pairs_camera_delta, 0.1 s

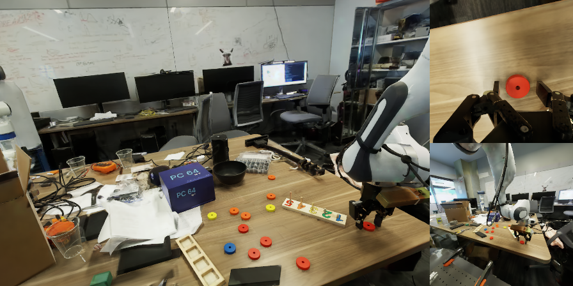R 504 269 687, 9 94 33, -99 11 -6, 55. Camera 538, -9 -94 -33

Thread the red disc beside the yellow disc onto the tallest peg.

rotation rx=-0.1 ry=-0.1 rz=+0.1 grip=-40
